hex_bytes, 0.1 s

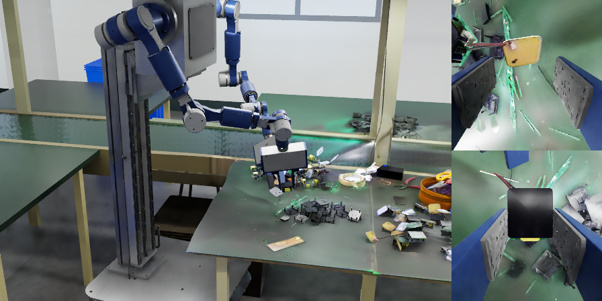R 216 763 1739, 14 92 36, 99 -15 -2, 38. L 190 800 1832, 13 79 -60, -57 56 60, 52. Base. Camera 865, 0 34 94, 100 0 0

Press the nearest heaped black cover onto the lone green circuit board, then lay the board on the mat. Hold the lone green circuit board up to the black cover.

7A47F87AC78582E8A1FFF80B7F376F8008057ED68B803803806
